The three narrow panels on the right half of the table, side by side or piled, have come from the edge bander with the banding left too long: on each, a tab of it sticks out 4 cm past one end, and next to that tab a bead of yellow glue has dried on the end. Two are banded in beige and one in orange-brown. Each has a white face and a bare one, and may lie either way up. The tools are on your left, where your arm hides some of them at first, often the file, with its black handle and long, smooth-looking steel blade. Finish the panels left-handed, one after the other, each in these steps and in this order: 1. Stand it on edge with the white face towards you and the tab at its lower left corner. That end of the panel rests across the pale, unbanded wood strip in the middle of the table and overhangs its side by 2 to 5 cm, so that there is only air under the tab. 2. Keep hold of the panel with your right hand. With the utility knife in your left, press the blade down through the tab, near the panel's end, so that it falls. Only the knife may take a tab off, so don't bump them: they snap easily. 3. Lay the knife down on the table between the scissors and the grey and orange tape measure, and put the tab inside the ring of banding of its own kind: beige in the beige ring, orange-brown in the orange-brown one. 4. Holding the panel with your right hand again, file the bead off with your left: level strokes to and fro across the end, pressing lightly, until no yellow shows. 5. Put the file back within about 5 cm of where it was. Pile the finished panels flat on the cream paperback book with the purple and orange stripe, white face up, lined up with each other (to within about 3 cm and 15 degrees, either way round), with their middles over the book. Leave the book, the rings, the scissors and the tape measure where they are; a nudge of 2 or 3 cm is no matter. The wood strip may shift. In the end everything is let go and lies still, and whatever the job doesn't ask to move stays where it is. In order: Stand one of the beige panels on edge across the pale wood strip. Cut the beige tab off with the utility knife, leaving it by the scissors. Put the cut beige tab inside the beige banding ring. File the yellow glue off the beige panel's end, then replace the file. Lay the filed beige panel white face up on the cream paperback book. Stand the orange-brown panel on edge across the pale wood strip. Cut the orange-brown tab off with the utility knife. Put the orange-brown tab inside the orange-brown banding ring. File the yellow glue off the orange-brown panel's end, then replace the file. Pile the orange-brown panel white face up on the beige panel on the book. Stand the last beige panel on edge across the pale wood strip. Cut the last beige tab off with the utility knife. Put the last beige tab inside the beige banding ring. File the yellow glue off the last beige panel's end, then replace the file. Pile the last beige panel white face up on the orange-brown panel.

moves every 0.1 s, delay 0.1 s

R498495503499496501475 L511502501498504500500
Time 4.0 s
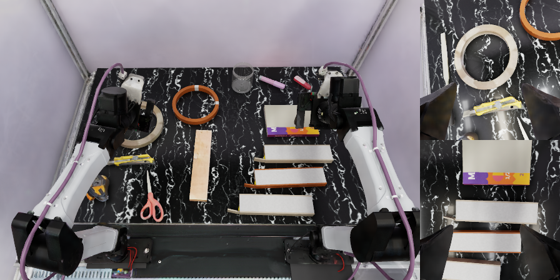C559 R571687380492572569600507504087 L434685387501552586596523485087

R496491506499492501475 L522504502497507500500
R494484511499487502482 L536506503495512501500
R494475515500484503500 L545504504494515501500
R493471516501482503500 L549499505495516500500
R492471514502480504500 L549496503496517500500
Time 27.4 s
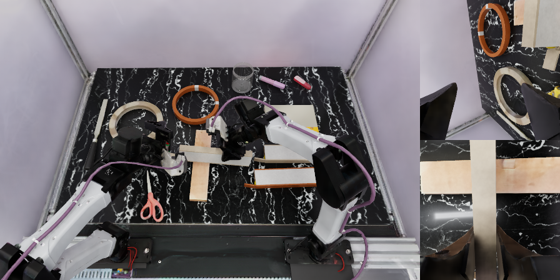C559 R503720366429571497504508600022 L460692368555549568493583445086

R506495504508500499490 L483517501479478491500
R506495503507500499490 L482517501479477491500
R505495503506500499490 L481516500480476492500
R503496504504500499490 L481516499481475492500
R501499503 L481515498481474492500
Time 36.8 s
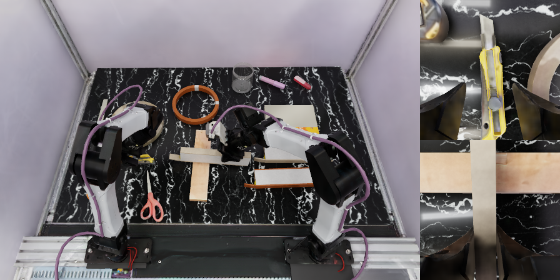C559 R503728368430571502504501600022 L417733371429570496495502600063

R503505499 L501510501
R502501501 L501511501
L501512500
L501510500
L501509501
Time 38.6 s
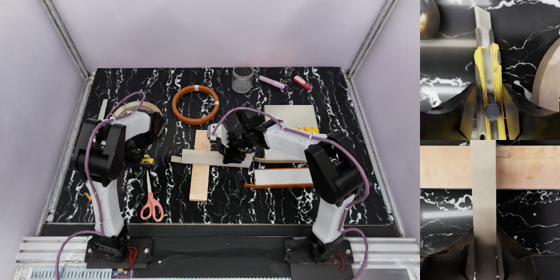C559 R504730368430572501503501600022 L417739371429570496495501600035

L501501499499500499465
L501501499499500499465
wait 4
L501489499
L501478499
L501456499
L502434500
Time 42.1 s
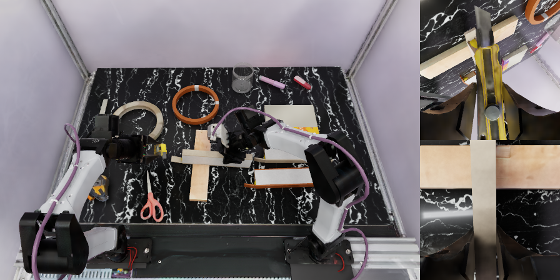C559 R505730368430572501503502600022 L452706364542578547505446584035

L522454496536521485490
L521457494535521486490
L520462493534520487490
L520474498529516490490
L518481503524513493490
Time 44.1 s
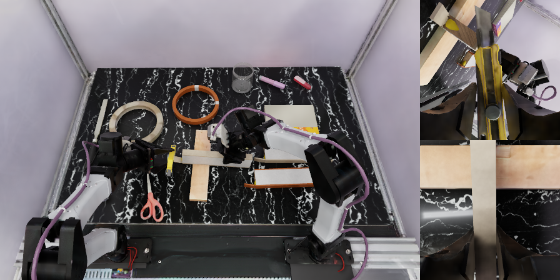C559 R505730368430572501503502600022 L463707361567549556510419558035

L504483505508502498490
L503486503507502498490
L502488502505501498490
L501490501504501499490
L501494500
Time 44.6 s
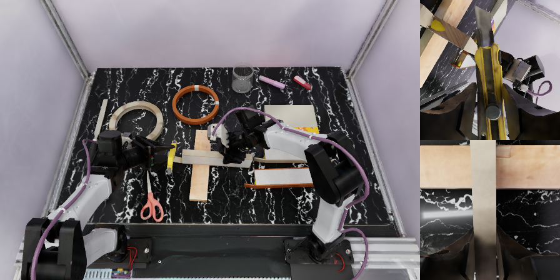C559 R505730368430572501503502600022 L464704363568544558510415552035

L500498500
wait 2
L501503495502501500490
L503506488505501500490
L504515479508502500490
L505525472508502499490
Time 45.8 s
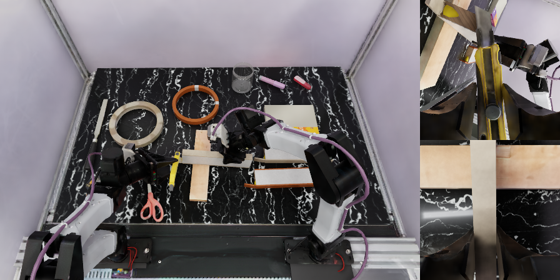C559 R505730368430572501503502600022 L466710354571536560510410542035

L498513499
L498520497
L497526497497498501490
L496529497497498501490
L496527498
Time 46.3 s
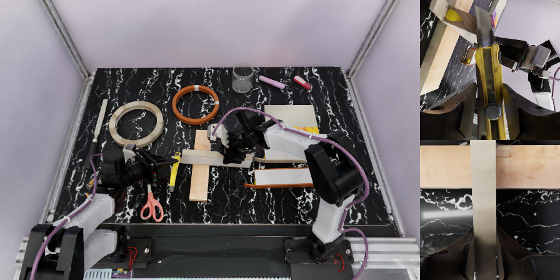C559 R505730368430572501503502600022 L466712354571536560510410541035

L497520498
L497516498
L497514498
L496516498
L496517497
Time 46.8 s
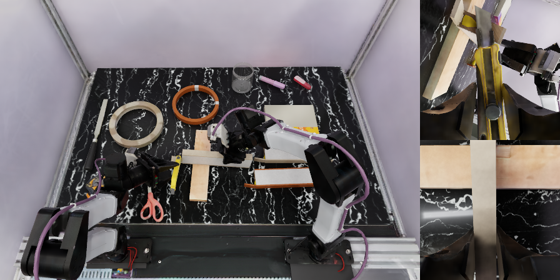C559 R505730368430572501503502600022 L466717354571536560510410542035

L496516497
L496516497
L496514497
L495512496
L495508496
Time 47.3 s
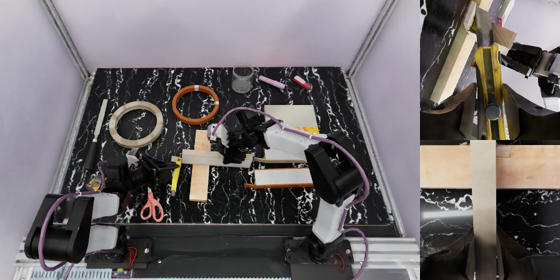C559 R505730368430572501503502600022 L466721355571536560510410542035

L495508496
L496509495
L496510495
L497509496
L497507497
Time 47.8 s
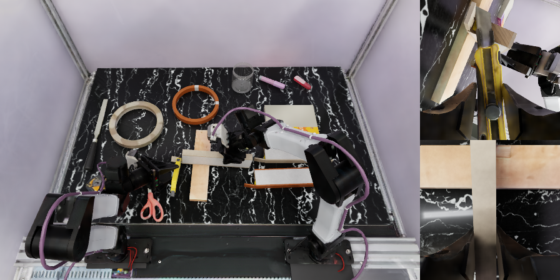C559 R505730368430572501503502600022 L466721354571535561510409541035

L498507498
L498507498
L499506498
L500505498
hold
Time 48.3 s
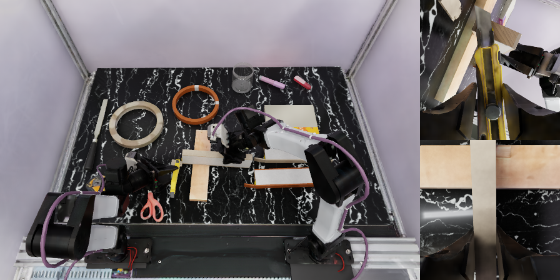C559 R505730368430572501503502600022 L465722353571536561510410543035

L500499502
L500498502
L500498502
L500497503
L500497503
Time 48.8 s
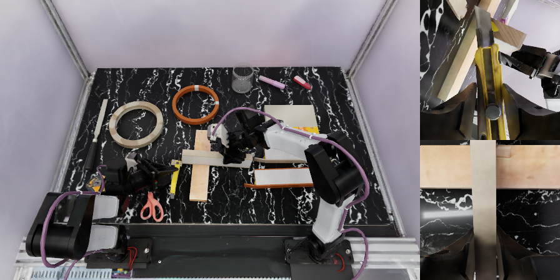C559 R505730368430572501503502600022 L465723353571538560510411544035

L500497502
L501497502
L501497502
L501497502
L500489502
L499480502
L497463502
L495453501
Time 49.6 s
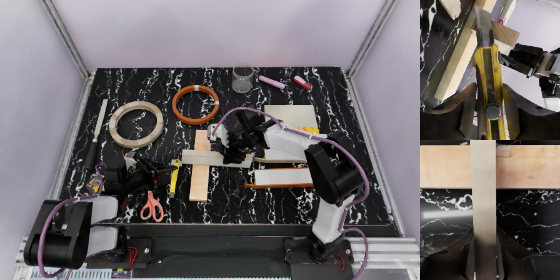C559 R505730368430572501503502600022 L465719354570536562510409541035

L489451499497501501490
L485456495493502502490
L485482493493502508490
L487504491495503513490
L490523489499503518490
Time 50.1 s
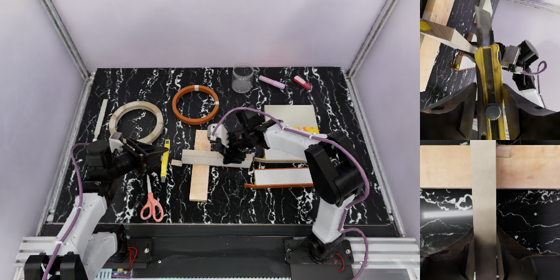C559 R505730368430572501503502600022 L460698357567533567513406533035

L488528492502503521490
L484524497507502524490
L482522500510501526490
L480521501511501527490
L479519502511502528490
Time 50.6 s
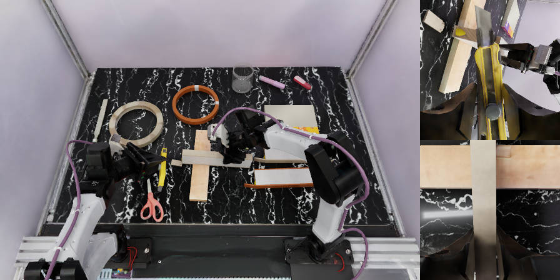C559 R505730368430572501503502600022 L456706354559546566537411528035

L478519501510503529490
L477520500508503529490
L476517499508504529490
L475514499508505529490
L475513499507505529490
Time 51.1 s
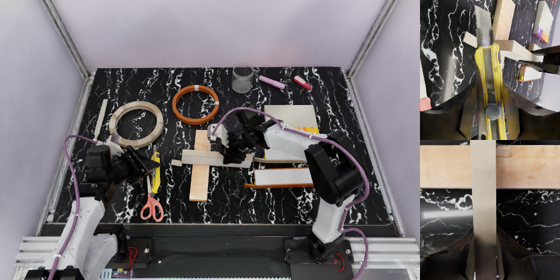C559 R505730368430572501503502600022 L449713354545555570565426517035

L474513498506506530490
L473513497505506530490
L473513496504507530490
L472512495503507530490
L472511495502508530490
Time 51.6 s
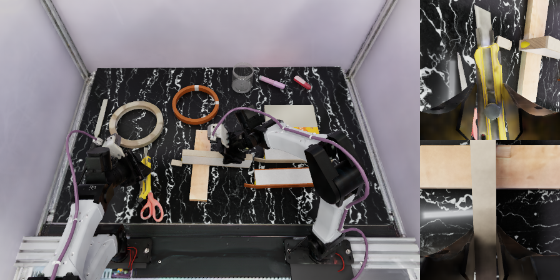C559 R505730368430572501503502600022 L440719352530563571587451507035

L471510494502508530490
L471509493501509530490
L471509493500509529490
L472509492499509529490
L477519493498507523490
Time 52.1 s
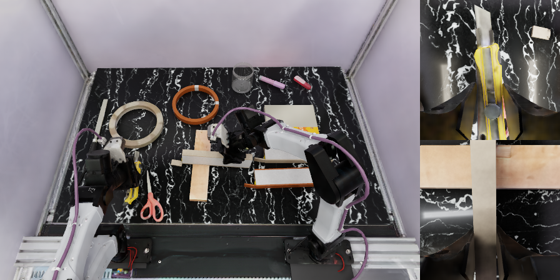C559 R505730368430572501503502600022 L431722350515569571598482497035

L483525494498505517490
L488531495498504511490
L492532496498502507490
L495525501500501505490
L497518504502500503490
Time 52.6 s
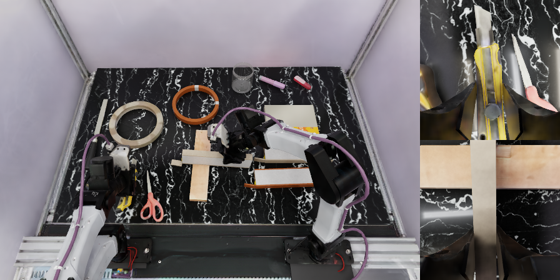C559 R505730368430572501503502600022 L426730347508573568600498490035

L498515505502500502490
L498515504
L498514503
L498514502
L499514502
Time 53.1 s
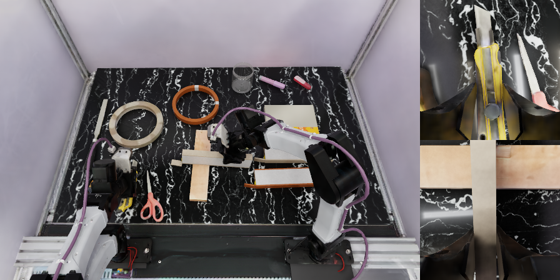C559 R505730368430572501503502600022 L426735348507573568600500490035

L499512501
L499509501
L499506501
L499505501
L499506500
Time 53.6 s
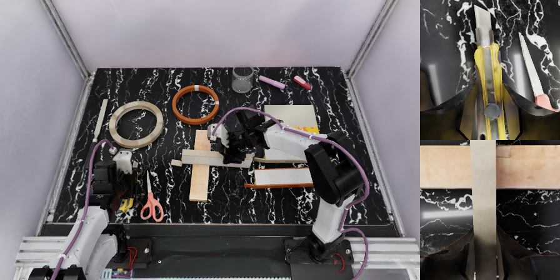C559 R505730368430572501503502600022 L426737348507572569599500490035

L499506499
L499504499
L500501500
hold
hold
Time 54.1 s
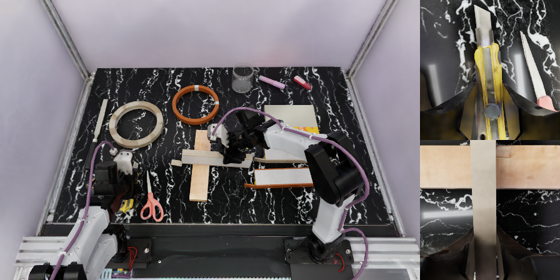C559 R505730368430572501503502600022 L425738348507573569599500490035

hold
hold
hold
L500500499500500500521
L500500499500500500521
L500500499500500500520
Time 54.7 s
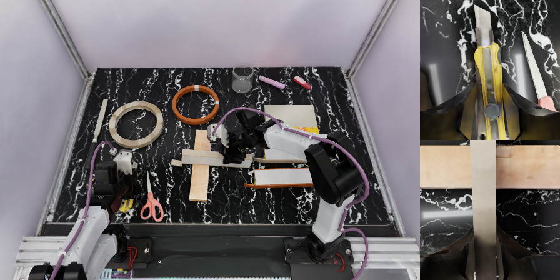C559 R505730368430572501503502600022 L425738348506572569600501490044

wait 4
L500499499
L500497499
L500479499
L500462499
L501445500499501500500
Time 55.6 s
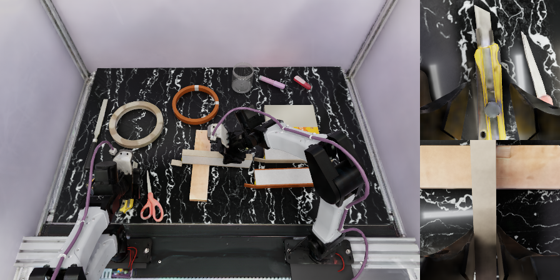C559 R505730368430572501503502600022 L425736348506572569600501490055

L502438500498502500500
L506459495493509502500
L511479492488516503500
L516496492486523504500
L519502494486527504500
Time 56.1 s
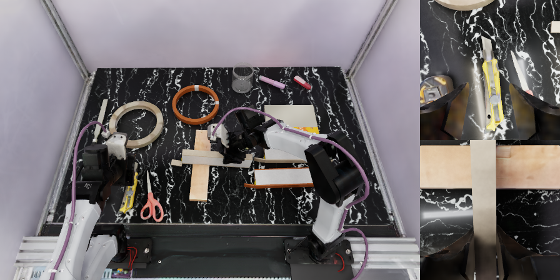C559 R505730368430572501503502600022 L426717351508571570599503485055

L521498499490530503500
L523493503493531502500
L524491506495532501490
L525491507495533500490
L525493506495533499492
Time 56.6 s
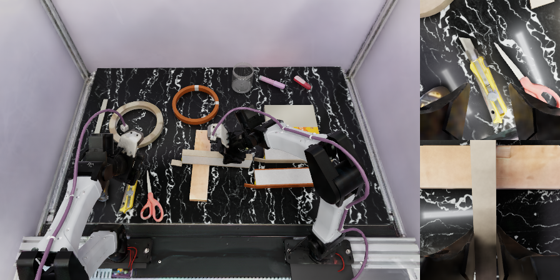C559 R505730368430572501503502600022 L431718352524581554589504455050

L526493506496533497500
L527494506497533496500
L528494507498533495500
L529494508498533493500
L530494508499533492500
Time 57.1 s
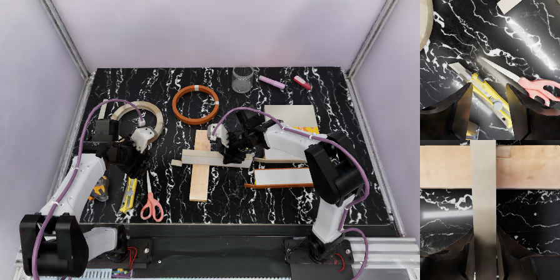C559 R505730368430572501503502600022 L438718357540583539568501427046

L531494509499533490500
L532495508500533489500
L533495508501533488500
L534495508501532486500
L535495508502531485500
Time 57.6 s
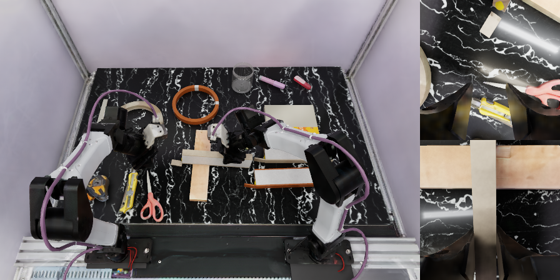C559 R505730368430572501503502600022 L446719363556580522539498408046

L535495508502530483500
L528494503501523486500
L526496500501519486500
L524497498500515487500
L523498498499514487500
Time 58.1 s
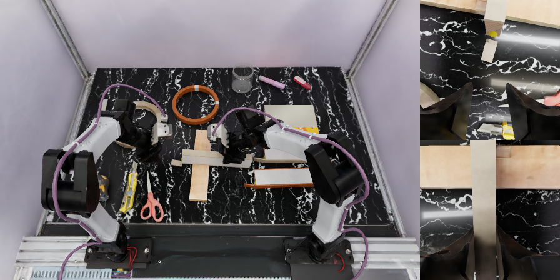C559 R505730368430572501503502600022 L453721369568573508512500401046

L521498499499512488500
L517498498498508490500
L515498496498506491500
L513498496498504492500
L512500496498503493500
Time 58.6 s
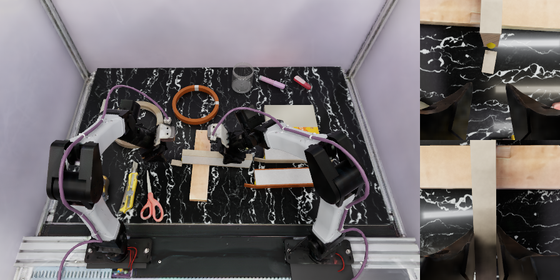C559 R505730368430572501503502600022 L457724370572569502502501400046

L512503496497503493500
L511502494496503494500
L510502492495502494500
L509500491495502494500
L508498491496502494500
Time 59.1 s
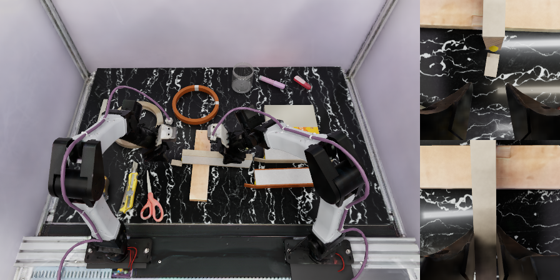C559 R505730368430572501503502600022 L458725371573569502501502400046

L508499490495502494500
L508498490495502494500
L507499491495501495500
L505500492496501496500
L503500493496501498500
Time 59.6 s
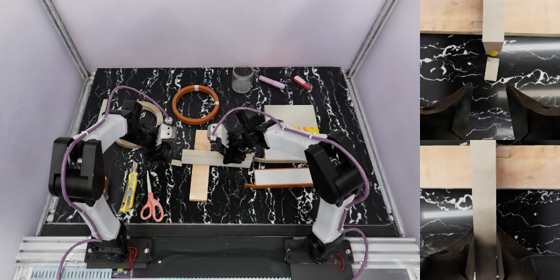C559 R505730368430572501503502600022 L459725370575566501500502400046

L501500494497500499500
L500500496
hold
hold
hold
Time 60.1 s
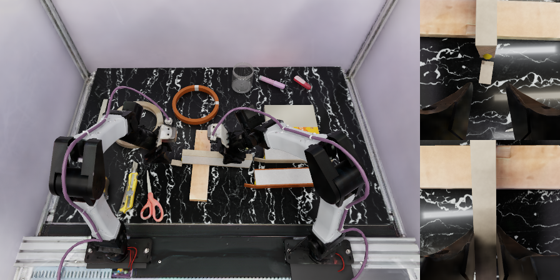C559 R505730368430572501503502600022 L460725369576564498499498400046

hold
L501508502501503500500
L503516504501507500500
L504523505500511500500
L505525507501512500500
L504513510503510500500
L503501511505506499500
L501495510505504499500
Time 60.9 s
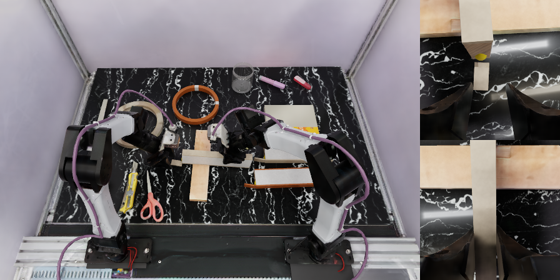C559 R505730368430572501503502600022 L461734368575565488489494401046

L501495508504502499500
L501496508504501500500
L501496508503501500500
L501497507
L501503506
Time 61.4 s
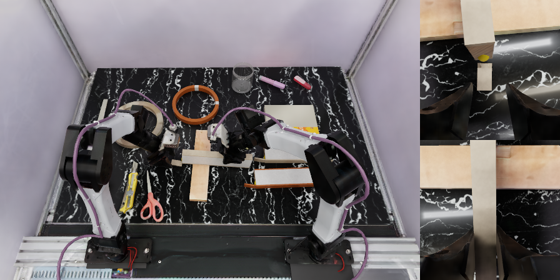C559 R505730368430572501503502600022 L462733369575565488487497401046

L502510501
L502511499
L502512500
L502513499
L501515499
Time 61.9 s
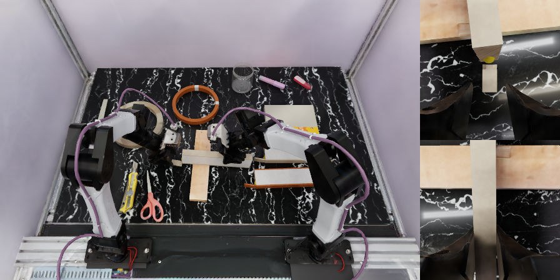C559 R505730368430572501503502600022 L462734370575565488486499401046

L501516497
L501515496
L501515496
L501512496
L500510496
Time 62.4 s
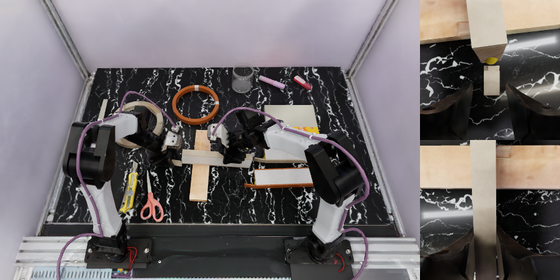C559 R505730368430572501503502600022 L463737371575565489485500401046

L500508496
L500508496
L499508496
L499508495
L499507495
